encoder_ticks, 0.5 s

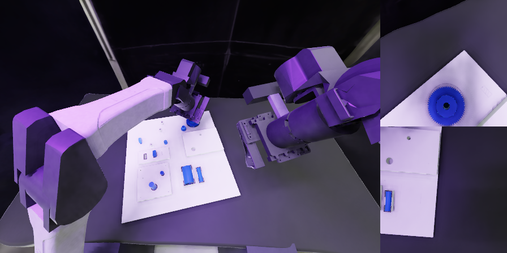R joints 11 81 82 -74 -1 -5, 248 -200 185, 28 8 -96, 29 -96 1, 74. L joints -29 130 113 -40 0 0, 472 -12 70, 49 -26 -83, -48 -88 0, 73. Camera 121 -17 510, 57 0 -82, 1 -100 0
2176,2973,2983,1208,2033,1990,74,1714,3523,3337,1595,2044,2045,73

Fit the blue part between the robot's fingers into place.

2176,2973,2983,1208,2033,1990,74,1714,3527,3346,1600,2044,2046,73
